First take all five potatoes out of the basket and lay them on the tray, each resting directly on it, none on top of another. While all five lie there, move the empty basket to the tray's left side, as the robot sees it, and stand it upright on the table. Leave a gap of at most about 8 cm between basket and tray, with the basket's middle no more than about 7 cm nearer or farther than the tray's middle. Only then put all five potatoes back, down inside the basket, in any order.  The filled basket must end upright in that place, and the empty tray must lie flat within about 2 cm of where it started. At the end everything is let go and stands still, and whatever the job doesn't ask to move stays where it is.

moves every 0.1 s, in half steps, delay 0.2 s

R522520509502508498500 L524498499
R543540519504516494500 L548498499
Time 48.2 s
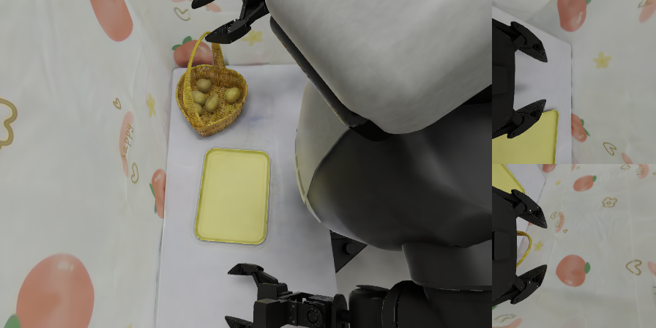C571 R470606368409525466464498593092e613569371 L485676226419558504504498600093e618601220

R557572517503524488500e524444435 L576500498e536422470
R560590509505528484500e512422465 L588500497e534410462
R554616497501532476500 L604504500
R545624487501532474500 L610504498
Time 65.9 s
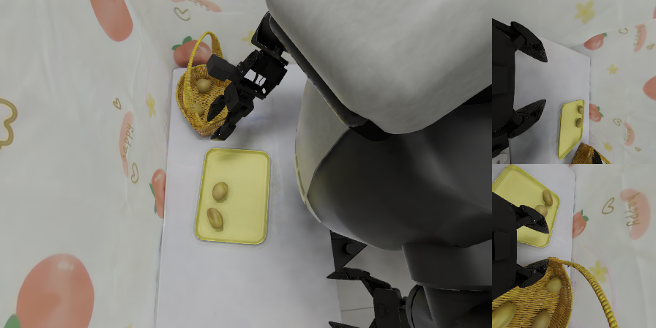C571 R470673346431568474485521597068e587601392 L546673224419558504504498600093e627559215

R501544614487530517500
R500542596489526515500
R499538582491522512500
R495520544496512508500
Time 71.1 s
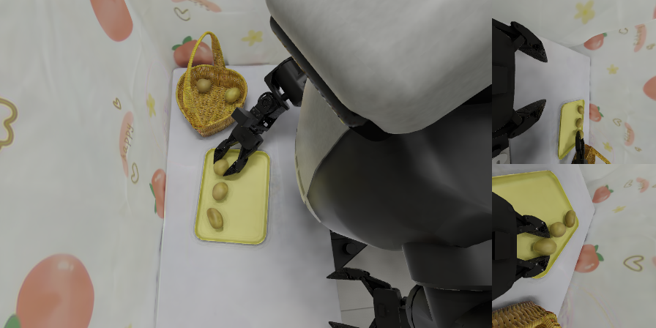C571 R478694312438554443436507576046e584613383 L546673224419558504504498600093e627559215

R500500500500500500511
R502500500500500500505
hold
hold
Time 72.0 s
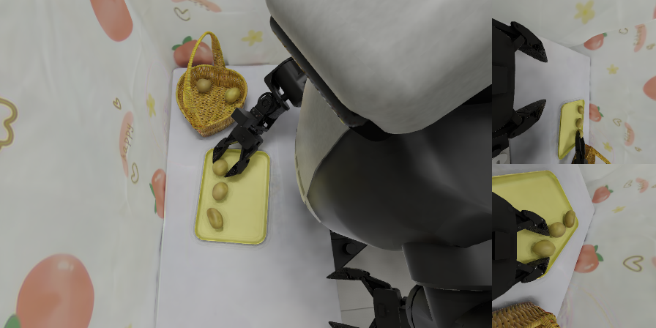C571 R478692313435554446439505579058e587611381 L546673224419558504504498600093e627559215

R511450555502544504500
R509454559502546504500
R504454562502546504500
R504454572504546504505e531462488
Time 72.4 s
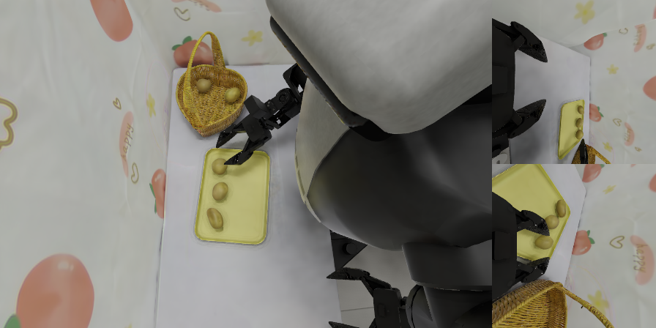C571 R479681324420551468465503594058e598603376 L546673224419558504504498600093e627559215

R503450578504546504505e522464503
R507454579504542504509
R505456582504544504507
R503460586504546504506e513486487
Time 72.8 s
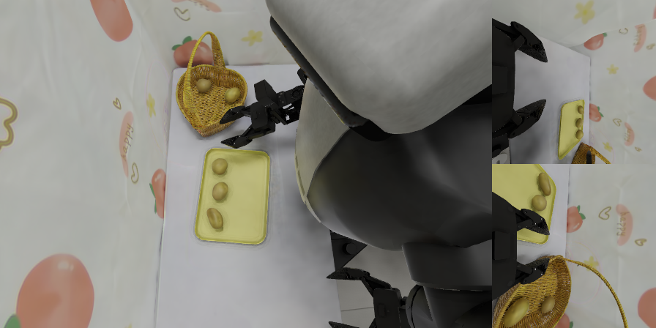C571 R480672340413549498497499600063e605596371 L546673224419558504504498600093e627559215

R501462584506546504500e502498498
R498472566504542502500
R495478558502544500500
R489490551500546500500e480552465
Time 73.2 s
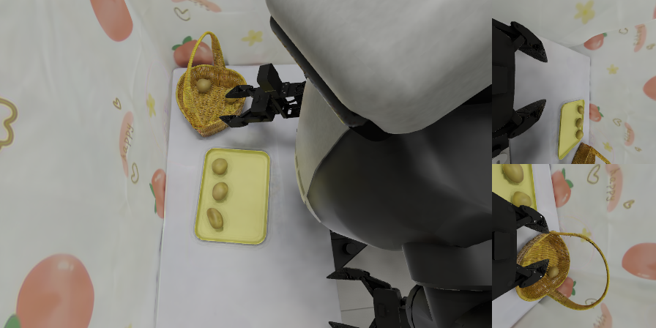C571 R481665357416547529530495595068e606596366 L546673224419558504504498600093e627559215

R483500545500546500500e463568474
R470520536498542498500
R464532538496544498500
R455548545496546496500e410600465
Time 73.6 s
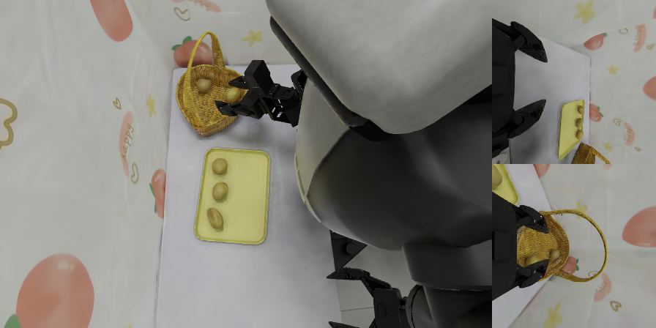C571 R479666368432548555559493580068e600607358 L546673224419558504504498600093e627559215

R449560551496546496500e386602493
R441558545498536496500
R446556541498530496500
R469532524498518498500e440534503
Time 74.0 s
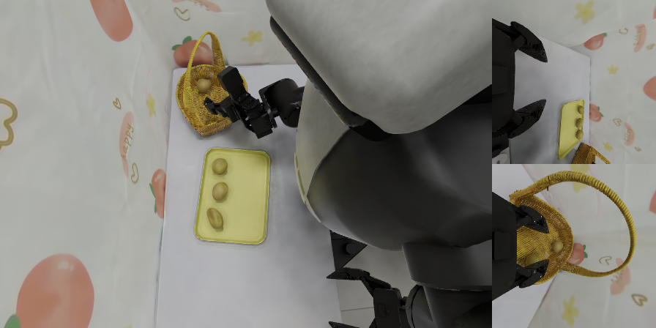C571 R471678377454553572581491558068e585623352 L546673224419558504504498600093e627559215

R483506509500506502500e475512511
R494498502
hold
hold
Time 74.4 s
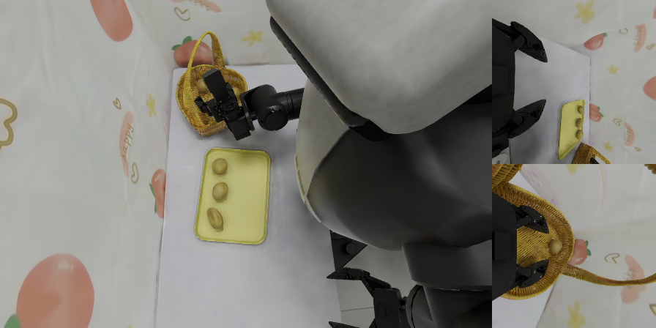C571 R468682380460554575585491552068e576629351 L546673224419558504504498600093e627559215

R496498500
hold
hold
hold
hold
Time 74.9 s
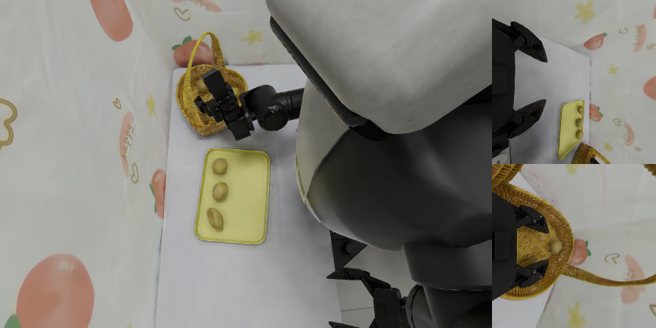C571 R467683380460554574585492552068e575629353 L546673224419558504504498600093e627559215

R489520523498498500500
R475538547
R474546569500498500500e468506560
R472548568500496500500e466504570
R475538559
R479530543
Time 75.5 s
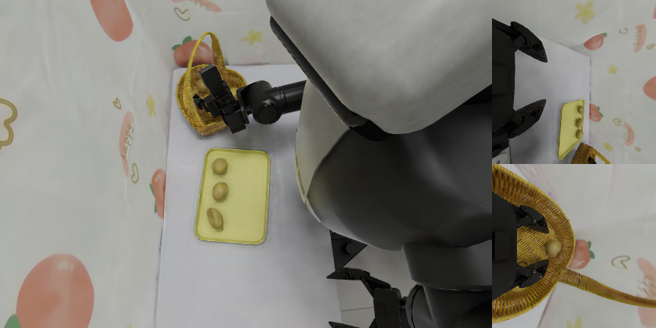C571 R462692391458555572583492555068e571630360 L546673224419558504504498600093e627559215

R489510523500500500464e480498539
R497498510500502500464e485494545
R498494500500500500470
R498500496500498500479
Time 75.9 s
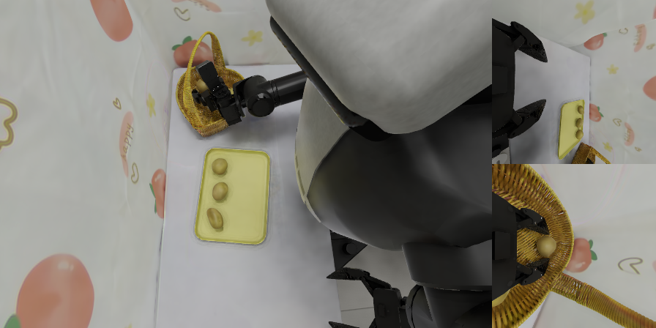C571 R460694396458555572583492555054e567630366 L546673224419558504504498600093e627559215

R500498502500500500479
R502498502500500500479
R502500500
hold
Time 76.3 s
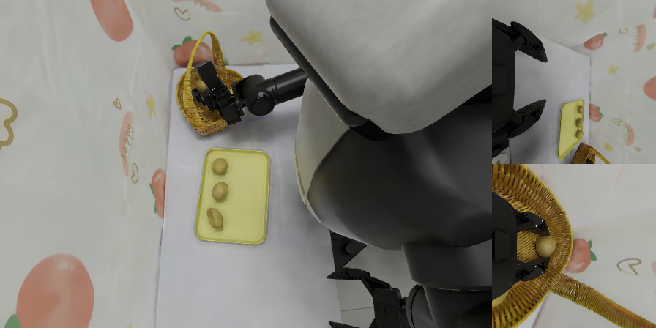C571 R459694395458555572583492555054e567629369 L546673224419558504504498600093e627559215

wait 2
R511482479500488502490
R521464455502474504490
R532454430500462506490
R537450418498458506490
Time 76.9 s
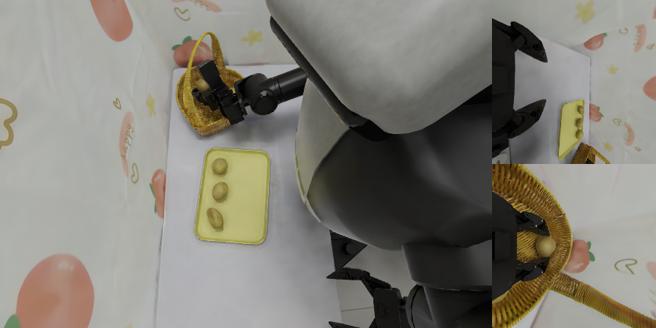C571 R462689390448553567576494564054e573625373 L546673224419558504504498600093e627559215

R541448414498456506490e561432560
R541448412500456506490
R541452410500456506490
R539454406498456506490
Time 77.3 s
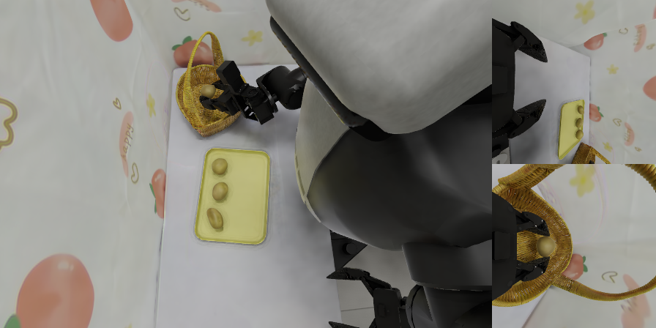C571 R467679375430550550557497582054e583614382 L546673224419558504504498600093e627559215

R540462404498456506490
R540468402498456506490
R542484398498458504490e515460523
R540494396498458504490e509472513
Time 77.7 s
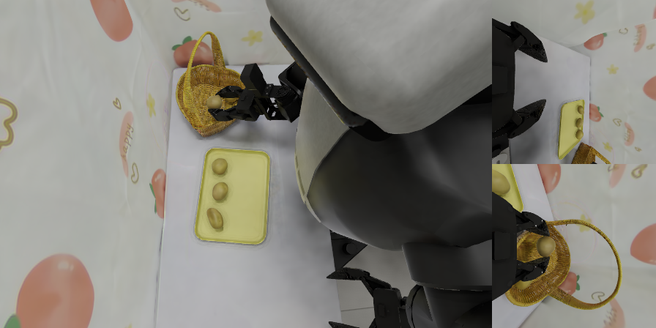C571 R474670356415546525529501596054e587603391 L546673224419558504504498600093e627559215

R538510394496458504490
R536520392498456504490
R537530388498456504490
R531534386498456504490
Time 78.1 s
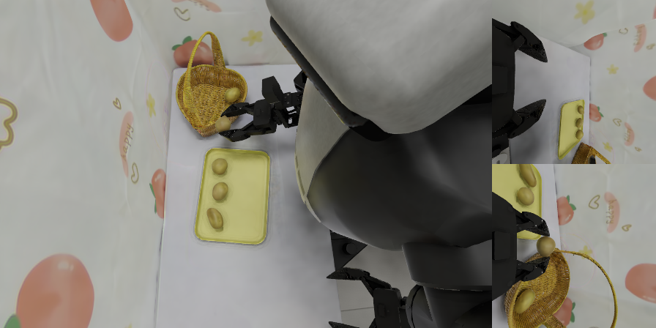C571 R482671335410543497498503600054e588600393 L546673224419558504504498600093e627559215

R531538384498456502490e489532483
R527538383498456502490e487536477
R525538385498460502490
R521538383500460502490
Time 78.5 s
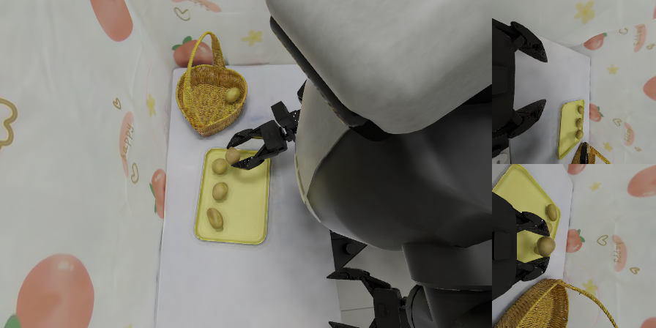C571 R489679308416541465463504593054e583606392 L546673224419558504504498600093e627559215

R519536385500460502490
R516534391498462502490
R511534408498470502490
R508532422500476500490e480538463
